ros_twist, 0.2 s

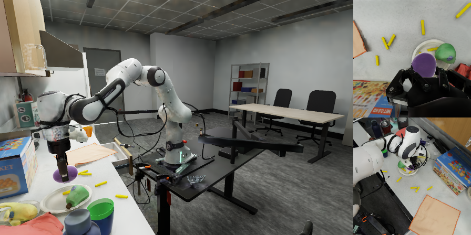R 668 41 219, -4 -2 -100, 20 98 -3, 64. Camera 811 850 612, -68 -70 -21, -71 70 0

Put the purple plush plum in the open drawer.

twist: {linear: {x: -0.078, y: -0.113, z: -0.021}, angular: {x: -0.10, y: 0.07, z: 0.06}}
gripper: {position: 0.024}
